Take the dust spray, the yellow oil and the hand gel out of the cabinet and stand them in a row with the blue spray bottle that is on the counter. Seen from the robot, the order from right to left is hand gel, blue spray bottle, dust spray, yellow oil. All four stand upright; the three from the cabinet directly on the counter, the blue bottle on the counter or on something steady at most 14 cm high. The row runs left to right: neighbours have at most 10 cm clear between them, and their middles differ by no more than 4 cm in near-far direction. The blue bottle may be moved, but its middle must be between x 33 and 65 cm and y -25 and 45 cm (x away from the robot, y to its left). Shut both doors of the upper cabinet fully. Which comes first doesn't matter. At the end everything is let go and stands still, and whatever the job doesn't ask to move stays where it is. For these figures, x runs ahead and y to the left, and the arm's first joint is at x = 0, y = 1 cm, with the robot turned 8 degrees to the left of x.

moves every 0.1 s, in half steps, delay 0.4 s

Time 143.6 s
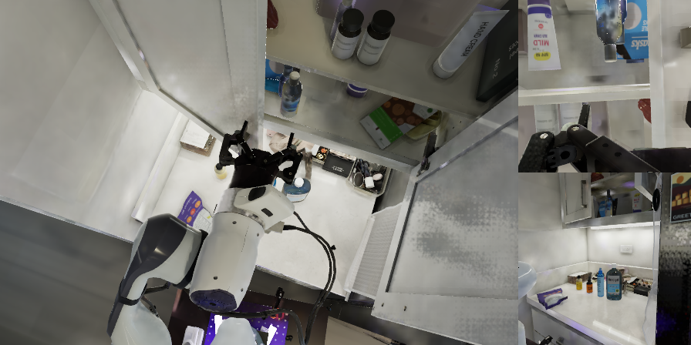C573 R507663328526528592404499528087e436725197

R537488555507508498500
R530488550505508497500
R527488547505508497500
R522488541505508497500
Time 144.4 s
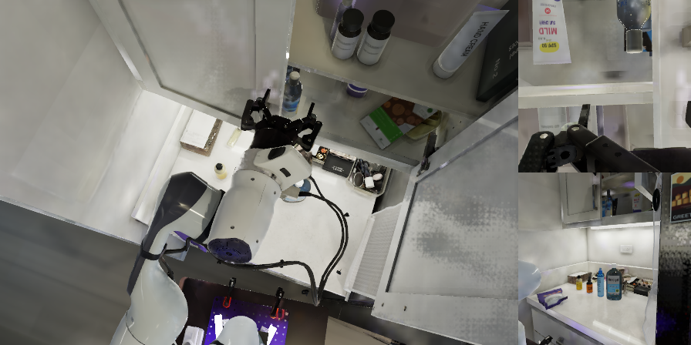C573 R517663343532527591406499534087e443721209

R515496523505508497500
R512496518503506497500
R512498518503506497500
R511496520503504497500
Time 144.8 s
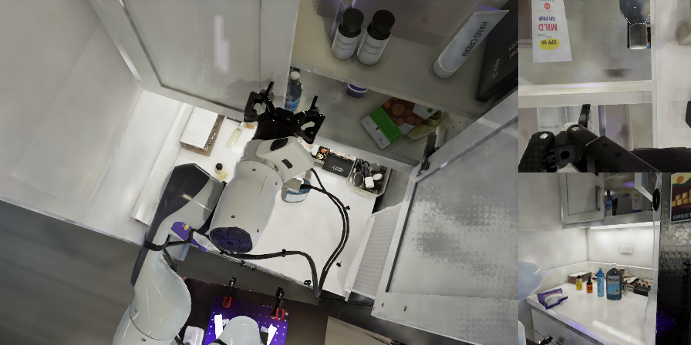C573 R519662346534526591406499535087e445721212

R510496517
R509496513
R506498508
R506498508
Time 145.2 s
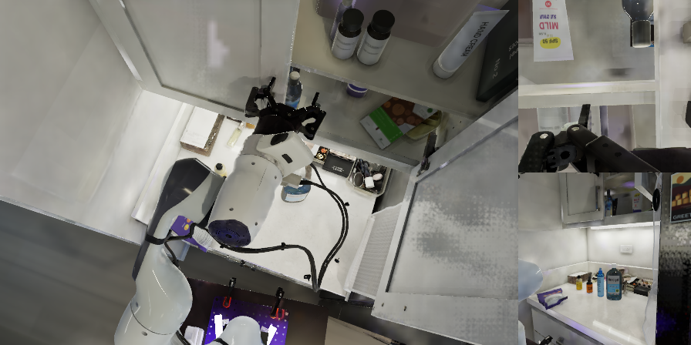C573 R519662348535526590407499537087e445721214

R506500508
R506500508
R506500508
R506500508
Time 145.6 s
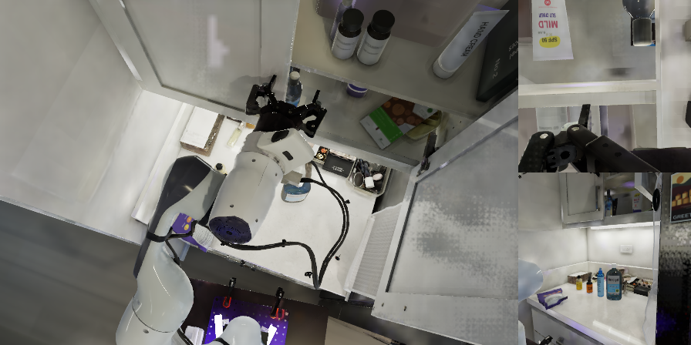C573 R520662349535526590407500537087e445721214

R506500508
R506500508
R506500508
R506500508
R506500508
R497500479502504499500
R489500449502508499500
R486500443502508499500
R481506418500508500500
R478514403498510499500
R478520389496510501500
R482522404495510503500
R487522401495510503500
R493524397495510503500
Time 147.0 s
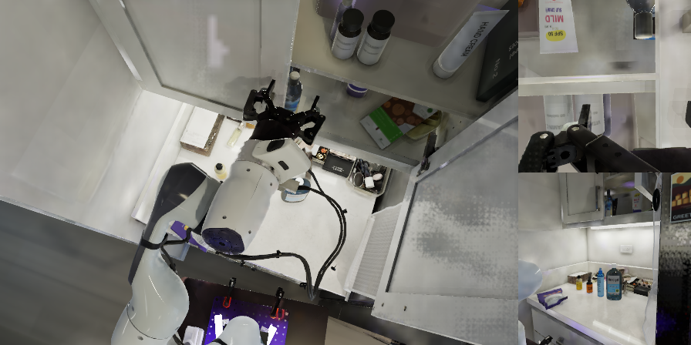C573 R518659342538524589408500539087e442722211

R496522385495510503500
R495522403497508503500
R498522400497506503500
R503522397495506503500
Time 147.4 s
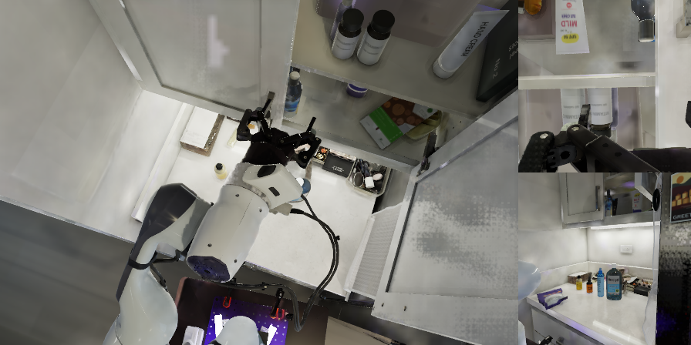C573 R517659330542525588410500543087e437725206

R508522386495508505500
R503520404495506503500
R505518404497504503500
R512520402495504503500
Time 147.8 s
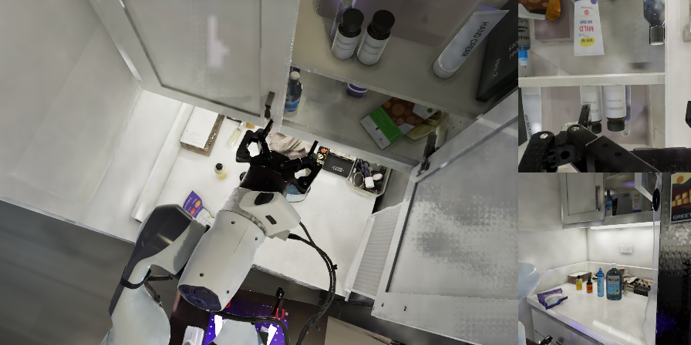C573 R518658318545526586412500547087e433728201

R518518393495504503500
R512518410
R512518410496500501500
R517520407496502501500
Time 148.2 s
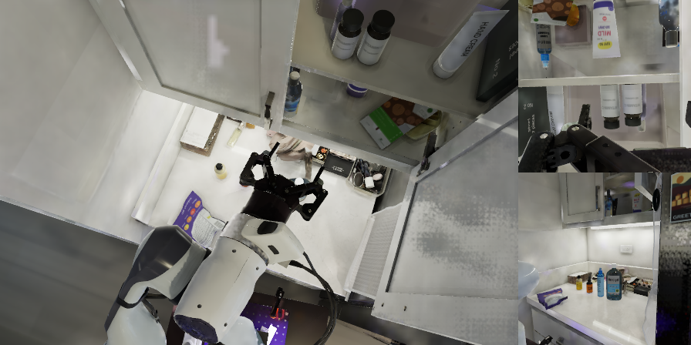C573 R521658306549527583414499551087e431730198

R522518396
R515518413496500499500
R515518413494500498500
R518518410494500500500
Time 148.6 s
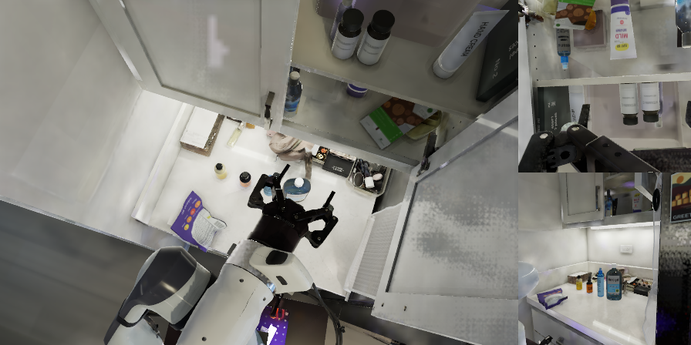C573 R526657295551528581416498554087e430730195

R523518400494500500500
R514518417
R516516417496498501500
R518516416496498501500
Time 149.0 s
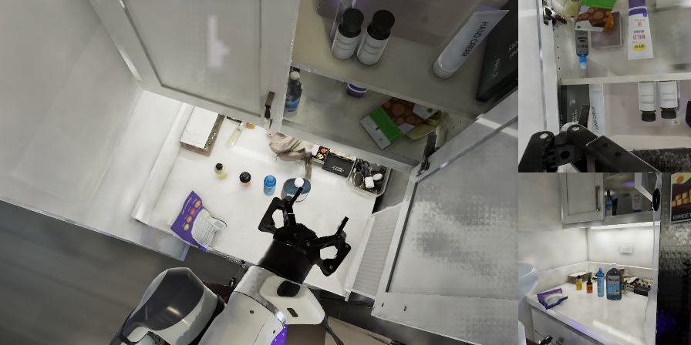C573 R531657283555529579418499557087e429731193

R525516405496500501500
R519516422
R525514424496498501500
R529512423
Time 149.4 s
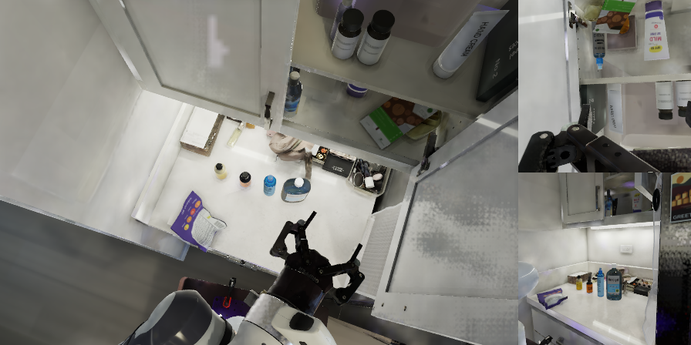C573 R536656272557530576420499560087e430730192

R538510413496498501500
R529510429496496501500
R531506430495496503500
R536504429493496502500
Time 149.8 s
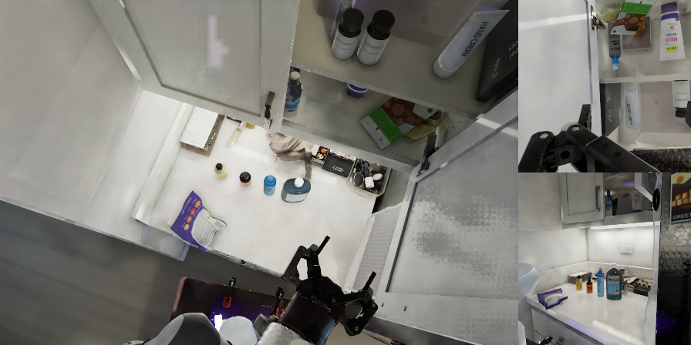C573 R541656261560531574423499563087e431730190

R542500420494498500500
R534500435496496501500
R538498436496496501500
R540498436496496501500
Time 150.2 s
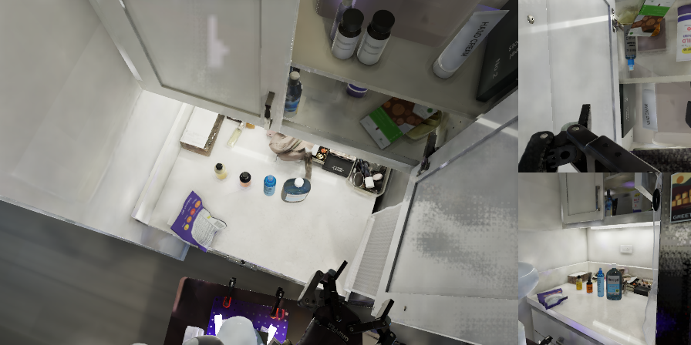C573 R548656251562532572425499566087e433728189

R542496437496496501500
R539498440496496501500
R524500459496494501500
R518502465496494501500
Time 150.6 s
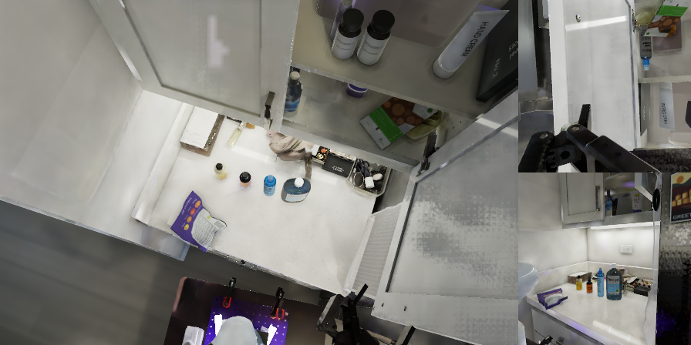C573 R555655241564533570427499568087e436725188

R514502471496494501500
R512502470496494501500
R512502470496494501500
R510504472496492501500
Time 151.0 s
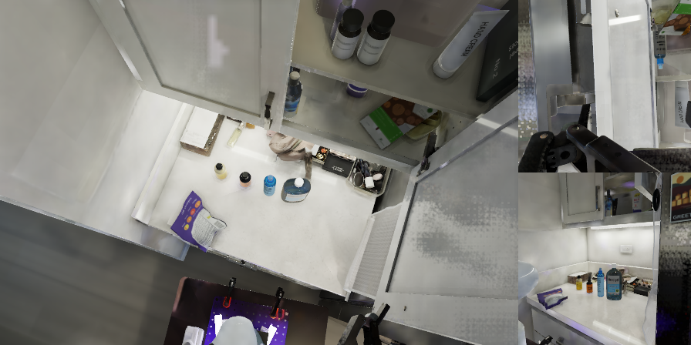C573 R561653235565533568428499570087e440723188

R507504475496492501500
R507506475496492501500
R504506476496492501500
R504506478496492499500
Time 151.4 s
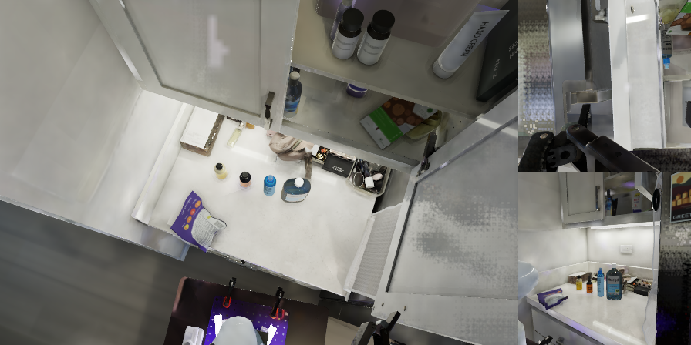C573 R565652232566534567429499571087e442721188

R498506483498492499500
R493508486498492499500
R491508487498492499500
R490508489498492499500
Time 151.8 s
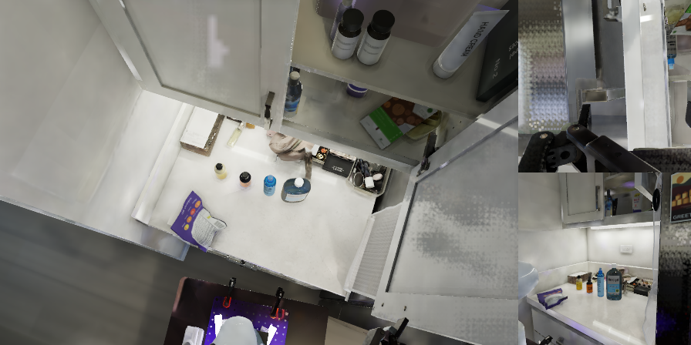C573 R567652230566535566429499571087e444720187

R490508489498492499500
R490508489498492499500
R490508491498492499500
R491504495500494500500
R492502500
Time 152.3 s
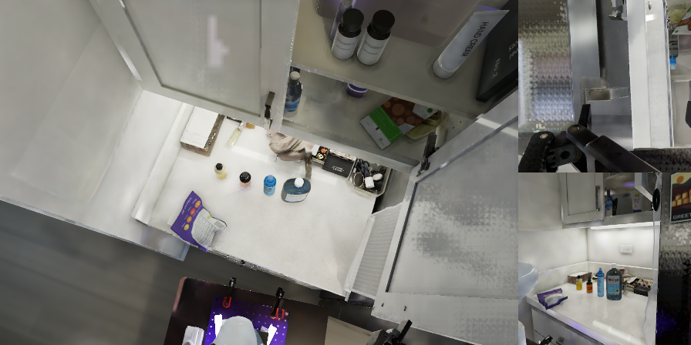C573 R568652229566535566430499571087e444720187

R493500502
R495500505
R495500503
R497500503
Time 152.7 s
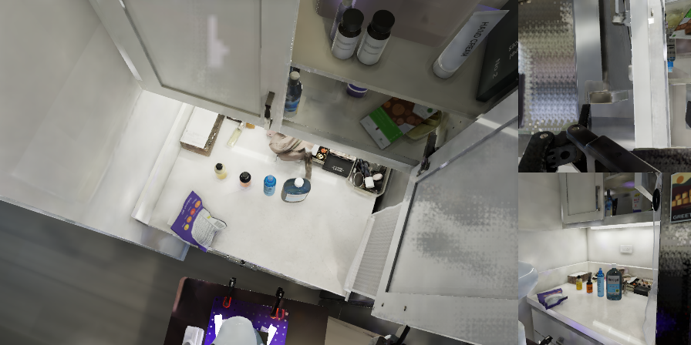C573 R567653228565535568428500569087e445720186

hold
hold
hold
hold
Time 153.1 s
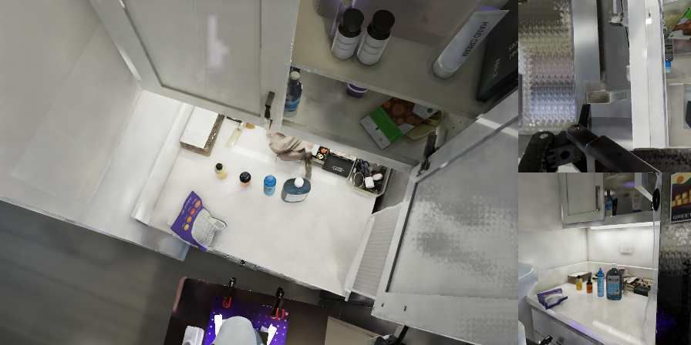C573 R566653228564535568427500569087e444720186

R502504523
R504504547
R509502558
R517500559
R525496552502506501500
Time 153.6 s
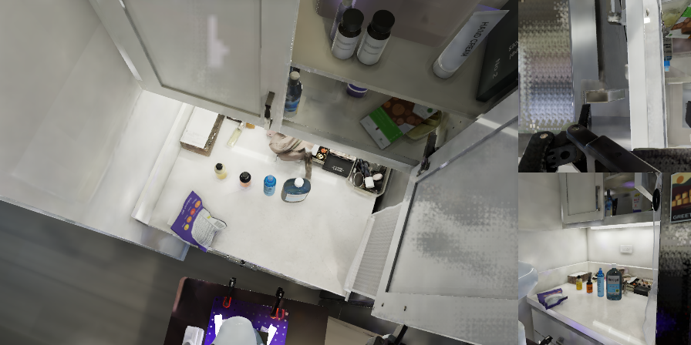C573 R566653229564535569427500568087e444720186

R533494546504508501500
R528492543504508501500
R520492541504508501500
R495490534506506500500
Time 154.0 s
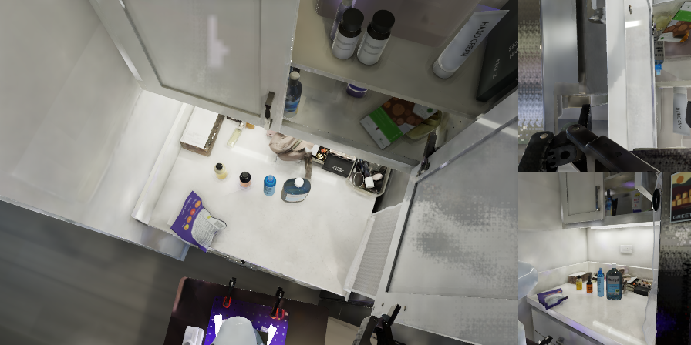C573 R565654238562536570425501566087e445719187

R476490527506506500500
R458490526506506500500
R446494525506506500500
R432498531504504499500
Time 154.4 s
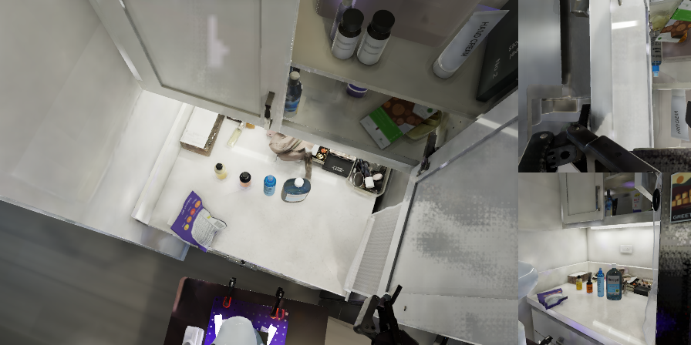C573 R567654244561537570424502566087e445719189

R424504537504502501500
R438506531
R437508535503500503500
R436510539503500503500
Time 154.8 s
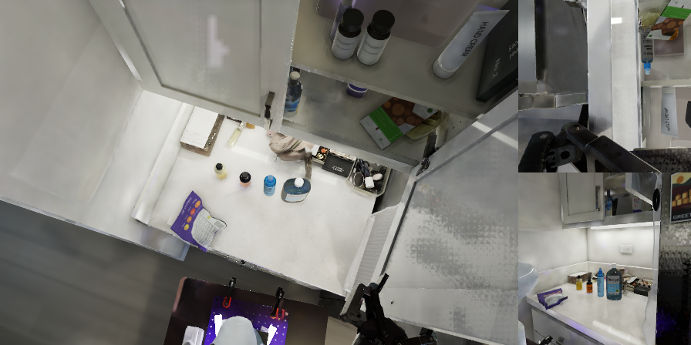C573 R559653249561536571424502564087e442721189

R448510534
R442510538503500503500
R438510546503498505500
R448510540505498505500
